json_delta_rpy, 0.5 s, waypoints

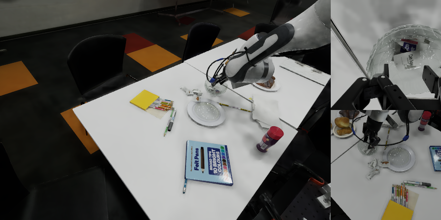R 696 -186 55, 41 -8 -91, 19 98 -1, 54. Camera 256 525 603, 54 -45 -71, -57 -82 9

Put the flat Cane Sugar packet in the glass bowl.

{"arm": {"position": {"x": 0.4, "y": 0.4, "z": 0.1}, "rotation": {"roll": 0.0, "pitch": 0.0, "yaw": -0.2}, "grip": 0.61}}
